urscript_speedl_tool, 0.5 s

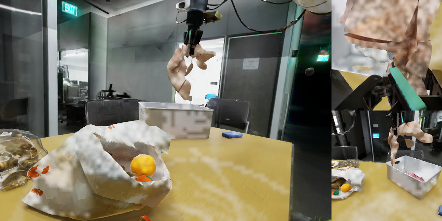R 100 -169 856, -6 99 15, 36 16 -92, 37. Camera 267, 1 13 99, 100 -7 0

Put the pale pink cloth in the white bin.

speedl(in_tool([0.016, -0.120, 0.039, 0.35, 0.00, 0.00]), a=5)
rq_move(255)
